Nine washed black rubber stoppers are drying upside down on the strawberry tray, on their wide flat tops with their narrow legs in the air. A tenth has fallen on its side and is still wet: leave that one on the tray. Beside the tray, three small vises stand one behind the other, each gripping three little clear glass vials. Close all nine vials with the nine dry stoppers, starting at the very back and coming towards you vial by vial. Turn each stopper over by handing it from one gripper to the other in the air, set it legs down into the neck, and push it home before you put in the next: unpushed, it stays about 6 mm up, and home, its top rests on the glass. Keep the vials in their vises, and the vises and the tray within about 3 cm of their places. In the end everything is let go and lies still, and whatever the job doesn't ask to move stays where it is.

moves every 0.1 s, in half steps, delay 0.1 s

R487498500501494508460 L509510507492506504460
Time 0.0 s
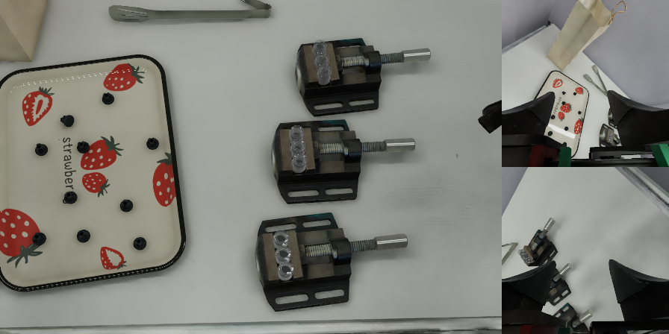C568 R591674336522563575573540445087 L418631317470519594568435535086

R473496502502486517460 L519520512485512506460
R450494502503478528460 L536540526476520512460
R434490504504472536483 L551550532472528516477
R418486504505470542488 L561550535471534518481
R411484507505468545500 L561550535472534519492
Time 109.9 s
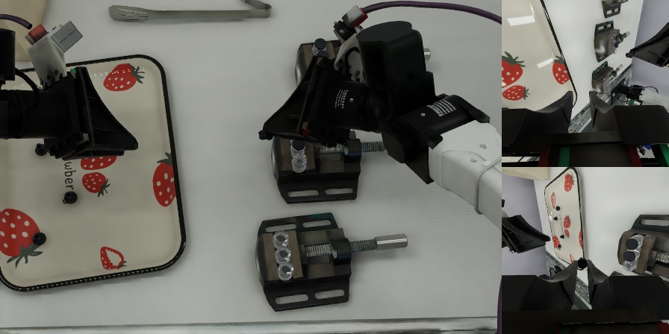C568 R511679339432561540569572506017 L460682334569565531570428496025

R540514491512492436490 L419534477508506562500
R541518494509494436490 L418534482508506562500
R542524495508494435490 L418536482508506562500
R538528497507496437490 L425540479506506558500
R536526496506496441490 L436544475502506552500
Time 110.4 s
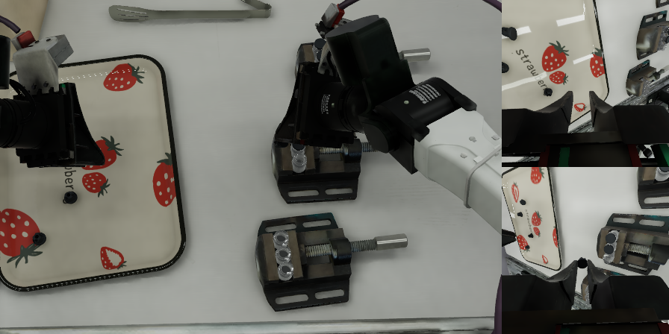C568 R515682338454578542588545513017 L448688332543583535590457492025

R534518499507496449490 L447544471500504546500
R527504501506496464490 L466530478500506533500
R523500503506498467490 L473522486502506530500
R518496504506498469490 L478518493503506528500
R512496501506496469490 L482520491503506528500
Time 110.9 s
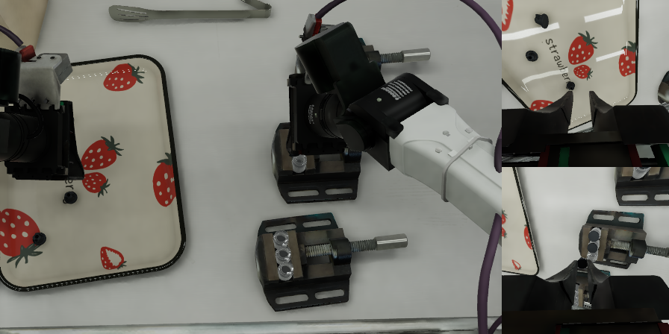C568 R519687337472586543596524515017 L440694329523591535597478492025

R510496500505496471490 L483520489503506525500
R513494500504496472490 L483518489502504524500
R513492503504498472490 L483516492503504522500
R513492503505498474490 L488516493503504522500
R512492501504498475490 L491514493501504518500
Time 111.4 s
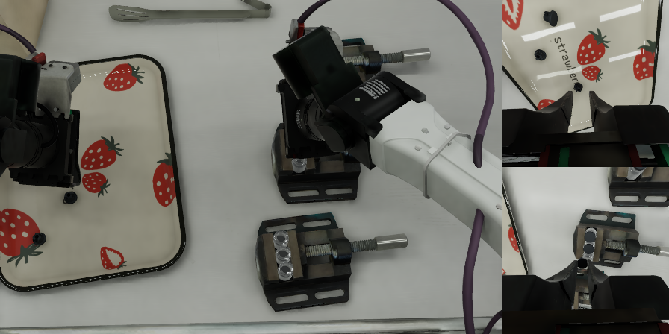C568 R519689337482588544598511517017 L438698329512592537599491490025

R510490500504498482490 L493510492500504513500
R509486502503498487490 L493506492498502509500
R506484502503498490490 L495506491498502506500
R506484502502498491490 L496506489496504505500
R504482501502498491490 L497506488496504505500
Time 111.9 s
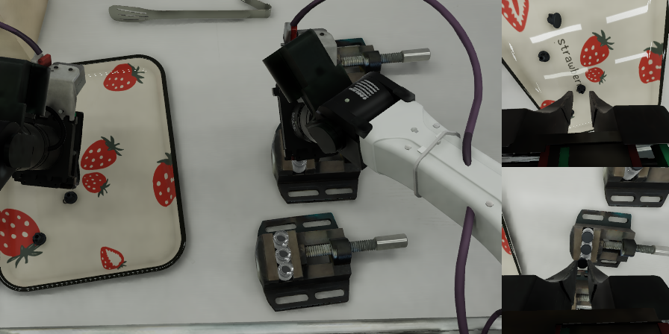C568 R520690337487588545598505517017 L438699329507592539599497490025

R503486500501498493490 L499506489495504503500
R504492498502498494490 L500504490
R505500497 L499502492
R504504498 L499502492
L498502493
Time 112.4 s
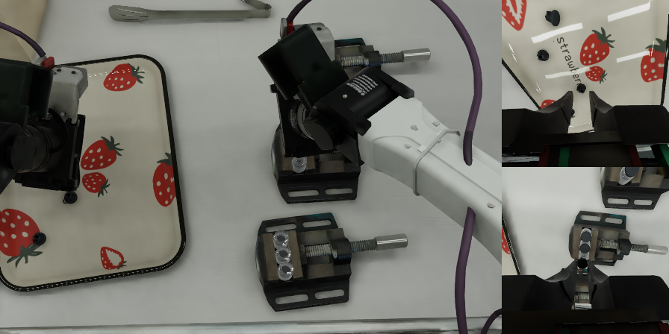C568 R520687338490588546598502518017 L438699329506592538599498489025

L499502494
hold
hold
hold
hold
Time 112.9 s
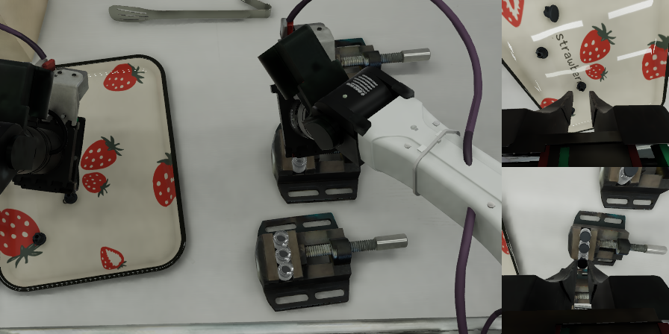C568 R520687338490588546598501518017 L438700328506593536599498488025

hold
R499506494497498500490 L500508500
R500510490494498498490 L500516497494500501500
R499516492494498498490 L501524496492500501500
R499520492492498497490 L501532496489500501500
R501522493492498497490 L499536494489500501500
R501520493492498497490 L499532494489500501500
R501518493494498498490 L500526497492500501500
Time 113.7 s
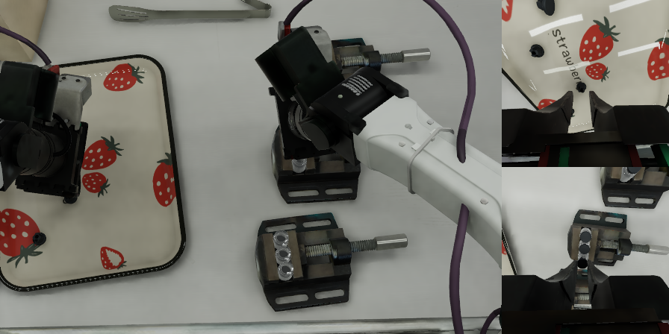C568 R520689338491589545598500518016 L437703326505595532599498488025

R501518493494500498490 L501522498494500501500
R501522493492500497490 L500516500
R501526493492500497490 L502512501
R501530496491500495490 L500510503
R502534497491500495490 L500510503
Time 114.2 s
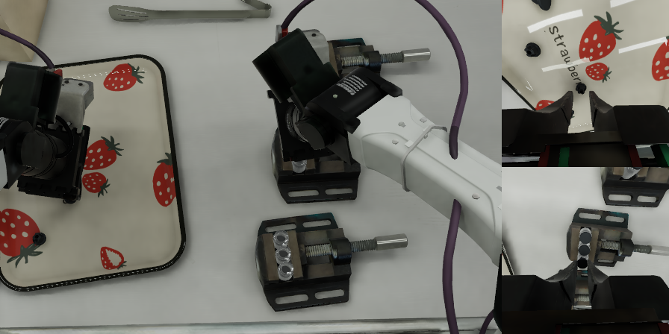C568 R520691337492590543598499519016 L437705326505596529599499488025

R511546486486500492490 L500510503
R518558476481500488490 L500510503
R526568467478500486490 L502506501
R531578461475500483490
R536584454474500482490
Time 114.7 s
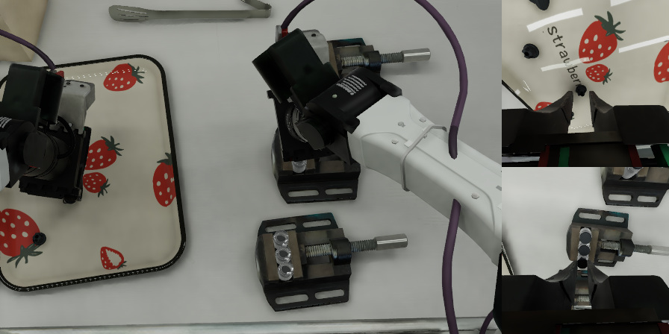C568 R520691337492590543598499519016 L437706326505596529599499488025

R538588451472500481490
R541592448470502479490
R539576450472502481490
R543580445469502478490
R547584440467502477490
R548588439467502477490
R549590437466502476490
R549590437466502476490
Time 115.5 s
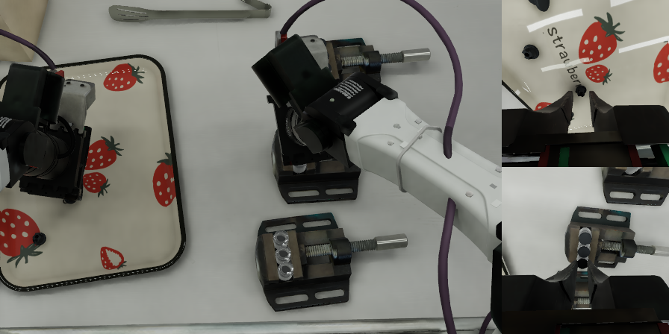C568 R520694337493590543598499519017 L438706326505596529599499488025

R549590437466502476490
R549590437466502476490
R549590437466502476490
R549590437466502476490
R549590437466502476490
R549590437466502476490
R549590437466502476490
R537568453475502483490 L500500500500498500476
R525544469485502490490 L500500500500498500476
R512522484492500497490 L500500500500500500485
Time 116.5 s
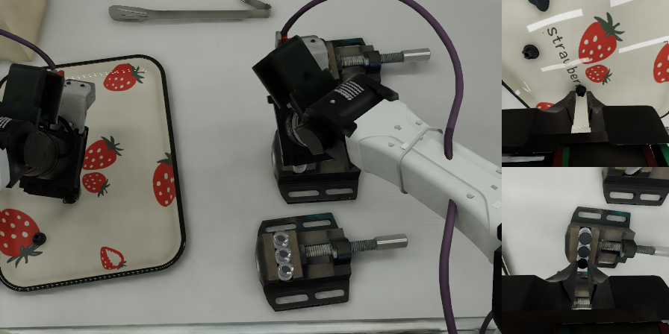C568 R521694337493590543598499519017 L437706326505596529599499488013

R502502497500500503490 L500500500500500500491
R504502495 L500500500498500499491
R504504495 L500500500500500500491
R504504495499502502517 L499488504504500498491
R504504495499502502517 L499476507508500499491
R502488497503502505516 L501460511515500497491
R501470498508502509500 L500444516522498497491
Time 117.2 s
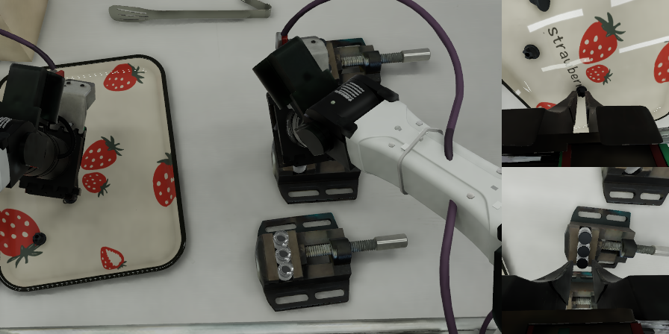C568 R521694337493590543598499519031 L437706326505596529599499488010

R498462499507502521508 L503438515518498486491
R495454503505502532508 L505444509511498476491
R491450505503504545506 L518444506500498462491
R487452507498504554500 L528434509497500449491
R481452505496504560500 L548418517499500443491
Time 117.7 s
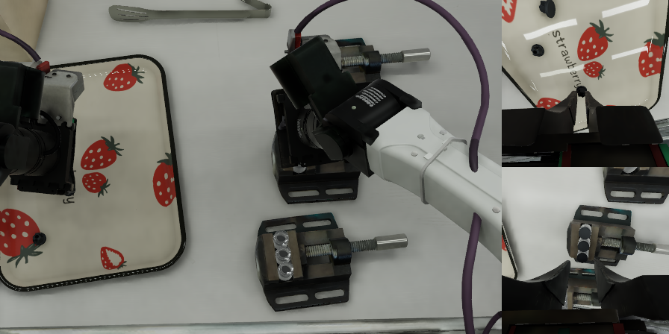C568 R522691336484588544598509518040 L438699327513593534599490490010

R472446503495504565500 L564416519500502439491
R465442503495502568500 L573422514497502436491
R461440505494502569500 L579428513495502435491
R458440505494502569500 L580432514493500434491
R455440505494500569500 L583436517492500433491
